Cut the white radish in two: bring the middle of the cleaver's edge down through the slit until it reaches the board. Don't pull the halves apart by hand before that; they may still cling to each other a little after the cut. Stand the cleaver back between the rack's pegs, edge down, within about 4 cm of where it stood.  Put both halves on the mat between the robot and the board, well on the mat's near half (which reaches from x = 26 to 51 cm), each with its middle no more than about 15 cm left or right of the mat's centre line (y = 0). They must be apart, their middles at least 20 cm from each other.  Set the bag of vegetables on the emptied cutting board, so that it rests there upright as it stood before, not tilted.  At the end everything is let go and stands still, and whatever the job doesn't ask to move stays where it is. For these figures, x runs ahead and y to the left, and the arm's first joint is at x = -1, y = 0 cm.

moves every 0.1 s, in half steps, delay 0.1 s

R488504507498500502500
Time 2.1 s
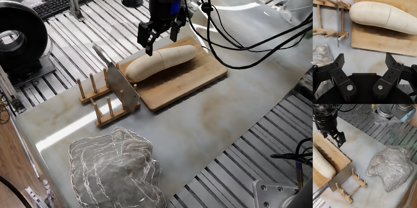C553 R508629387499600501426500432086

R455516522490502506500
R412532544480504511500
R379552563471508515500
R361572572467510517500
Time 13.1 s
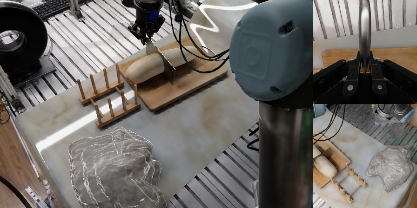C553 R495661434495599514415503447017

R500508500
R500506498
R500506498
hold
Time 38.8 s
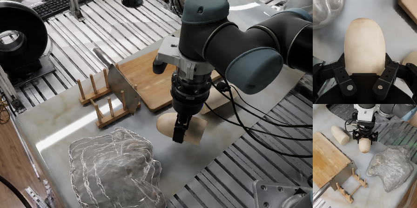C553 R524666342500600500469500405075

R508524462500514500490
R503510484500506500490
R502504494
hold
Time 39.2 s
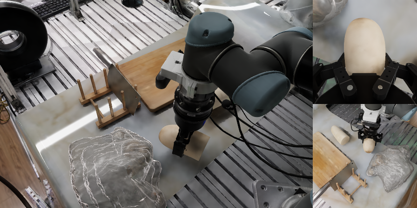C553 R526670336500600500461500408075

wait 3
R500512498
R500520500
R500524500
R500520500
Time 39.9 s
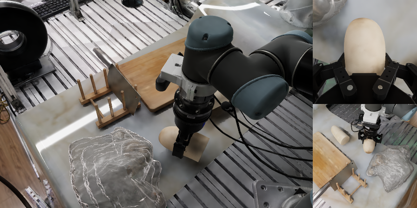C553 R526672335500600500461500408075

R500514498
R500510498
R500506500
R500504500
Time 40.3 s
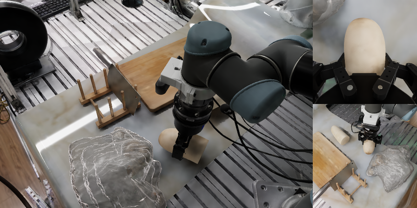C553 R526674335500600500461500408075

R500502500498500500514
R502502498498500500511
R502502500500500500511
R500500500500500500509
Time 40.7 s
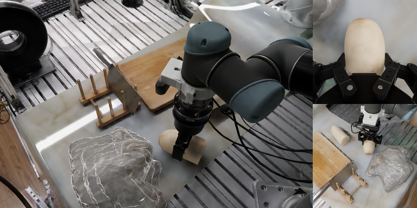C553 R526675335500600499461500408082

hold
hold
hold
hold
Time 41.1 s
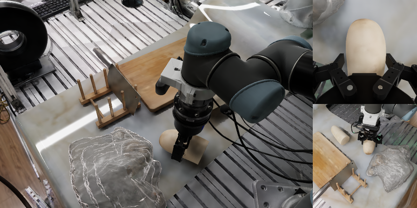C553 R526675335500600499461500408086

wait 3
R500476500
R500452500
R494412498502502500500
R488390495502504500500
R457386478500514500500
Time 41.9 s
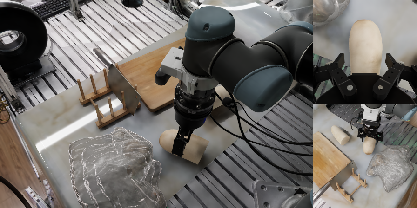C553 R525664335500600500460500408086

R432400463500522500500
R412416452500528500500
R412420452500528500500
R428438459500522500469
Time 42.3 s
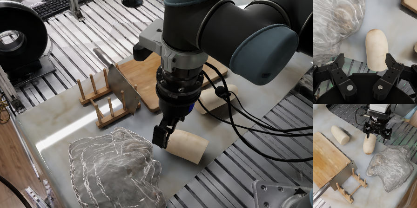C553 R513646329500600500448500415086

R445452468500518500470
R473478483500508500470
R488490493500504500486
hold
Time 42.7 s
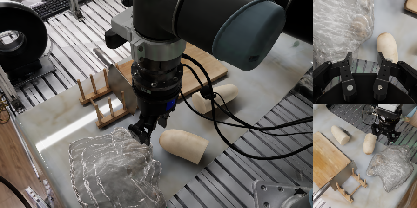C553 R504638324500600500439500420056

hold
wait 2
R496500498
R484500495500508500500
R465500487500516500500
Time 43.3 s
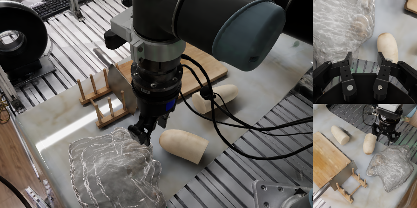C553 R503638324500600500439500421056

R447498480500526500500
R437498475500530500500
R429500469500534500500
R424502463500536500500
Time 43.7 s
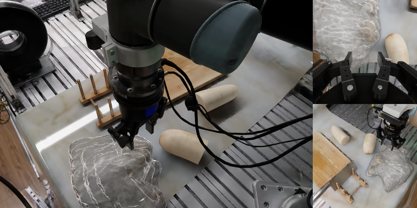C553 R494638320500600500427500432056

R422502457500536500500
R428504457500534500500
R438504461500528500500
R453504470500522500500
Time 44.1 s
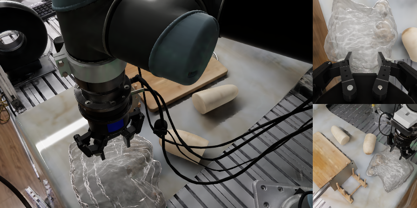C553 R481639312500600500414500449056

R469502481500514500500
R486502493500508500500
R496500498
hold
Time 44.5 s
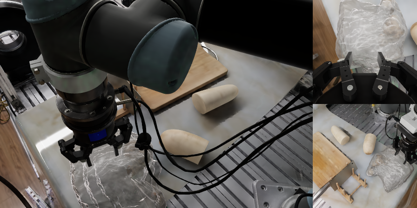C553 R476639309500600500410500457056

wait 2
R500512500
R500524500
R500530500
R500530500
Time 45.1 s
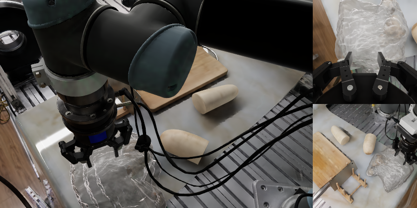C553 R475642309500600500410500457056

R500532500
R502536500
R502528500
R502528500
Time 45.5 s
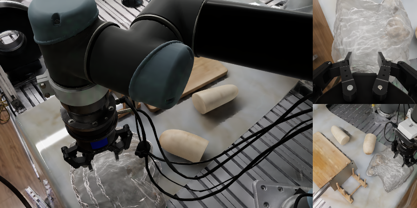C553 R475647309500600500410500457056

R500530500
R500536500
R500528500
R502526500
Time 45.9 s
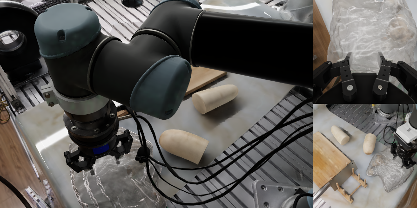C553 R475652309500600500410500457056

R502528498
R502524498
R500516500
R500510500
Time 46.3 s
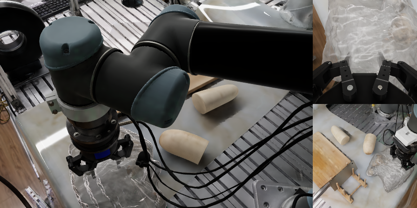C553 R475656309500600500410500457056

R502508500
R502504500
R502502500500500498460
R502502500500500500460
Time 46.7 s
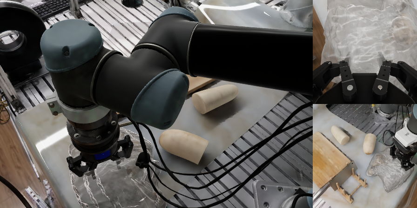C553 R475657309500600500410500457056

R500502500500500500460
R500500500500500500460
R500498502500500500476
R500500500500500500484
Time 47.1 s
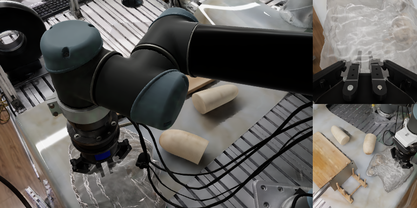C553 R475657309500600500410500457011

R500500500500500500492
R500500500500500500492
R500500500500500500492
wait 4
R500478500
R500458500
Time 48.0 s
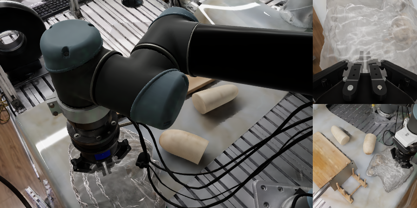C553 R475657309500600500410500457007

R504418510500502500492
R507396520500506500492
R518392549500516500492
R527408573500526500492
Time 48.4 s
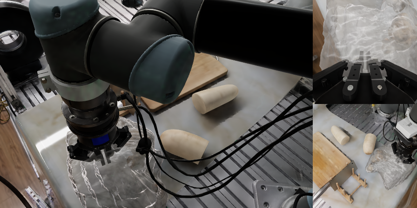C553 R476643311500600500409500459007

R536418591500532500492
R536420591500532500492
R529436573500526500492
R522452555502520502492
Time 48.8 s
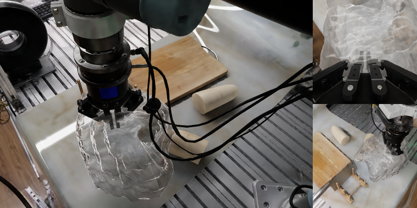C553 R482628326501600499403500477007

R511478528502510500492
R507490512
hold
hold
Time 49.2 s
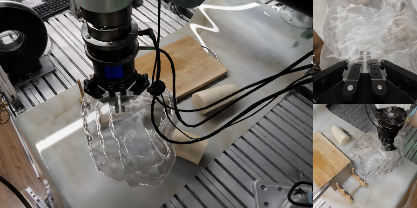C553 R484623331500600500401500483007

hold
R501498522500508500492
R501496580500528500492
R511496662500558500492
R532500735500586500492
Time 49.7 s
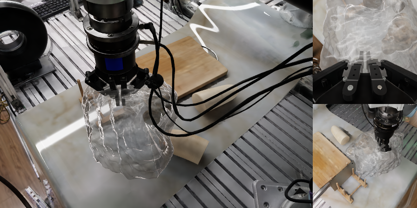C553 R484623340500600500400500494007

R568506783500604500492
R554506692500570500492
R580510697500570500492
R609514712500578500492
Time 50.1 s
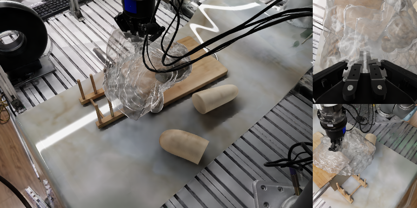C553 R494623382500600500411500545007

R600512686500570500492
R600516650498560500492
R600516630498552500492
R606516632500552500492
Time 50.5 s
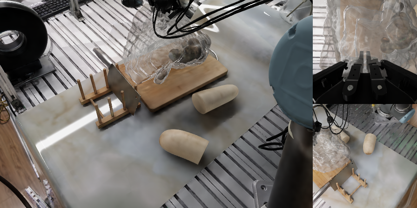C553 R512626414500600500438500578007

R548508556500522500492
R513502513500506500492
hold
hold
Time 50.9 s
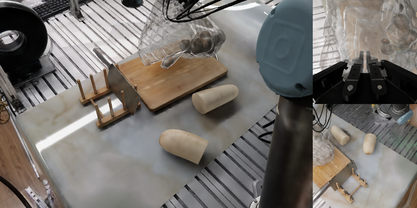C553 R521627425500600500451500587007

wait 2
R500512502
R500524502
R500534500
R502534498
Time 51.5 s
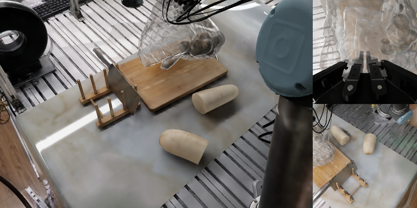C553 R521630425500600500451501587007

R502530498
R500528500
R500526500
R500526500
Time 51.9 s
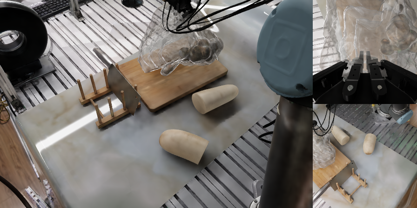C553 R521636425500600499451501587007

R500528498
R500530500
R500526498
R500526500
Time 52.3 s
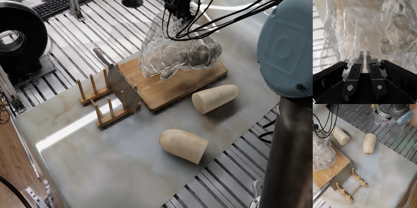C553 R521641425500600499451501587007

R500528498
R500530500
R500528498
R500528500
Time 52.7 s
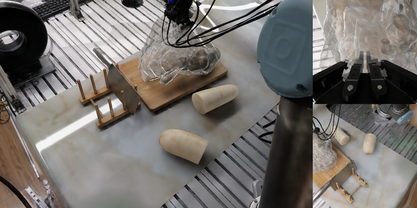C553 R521647425500600499451501587007

R500530500
R500526500
R500518498
R500512498
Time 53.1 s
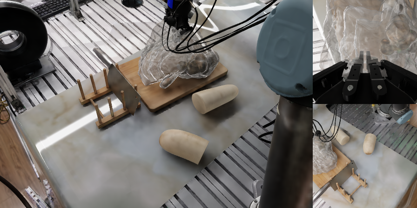C553 R521651425500600500451500587007

R500508498
R500504500
R500504500500500500540
R500504500500500500540
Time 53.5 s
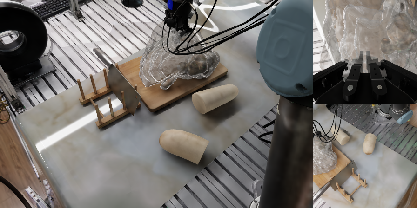C553 R521652425500600500451500587007

R500502500500500500540
R500500498500500500537
R500500498500500500524
R500500500500500500511
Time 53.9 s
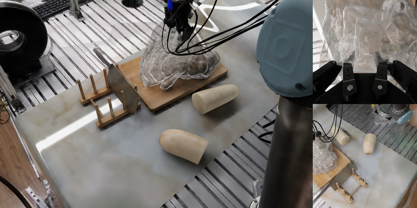C553 R521652425500600500451501587049

hold
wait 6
R500480500
R500462500
R500426500
